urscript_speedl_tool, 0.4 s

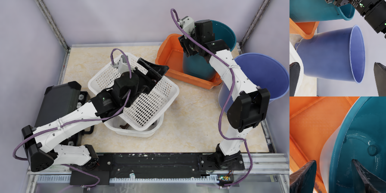R 182 702 654, -26 59 76, 84 -26 48, 37. L 33 604 430, 50 21 84, 39 -92 -1, 83. Camera 968, -3 88 48, 100 4 0

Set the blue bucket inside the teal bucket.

speedl(in_tool([0.082, 0.012, -0.089, 0.04, 0.10, 0.01]), a=5) # right
rq_move(143) # right
speedl(in_tool([0.000, 0.000, 0.000, 0.00, 0.00, 0.00]), a=5) # left
rq_move(9) # left
